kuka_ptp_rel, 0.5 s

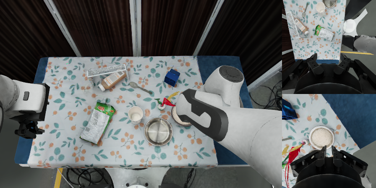R joints 10 -2 -17 -152 5 144 -16, 394 -290 116, -10 7 -99, -64 -77 1, 20. L joints 1 -42 0 -153 0 113 45, 335 255 326, 3 -1 -100, -100 -2 -3, 85. Camera 179 -55 880, 39 0 -92, -1 -100 0

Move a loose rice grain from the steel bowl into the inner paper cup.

R: PTP_REL {A1 0.16, A2 0.96, A3 -0.07, A4 0.17, A5 0.49, A6 0.51, A7 -1.66}
R: GRIP(19.8)
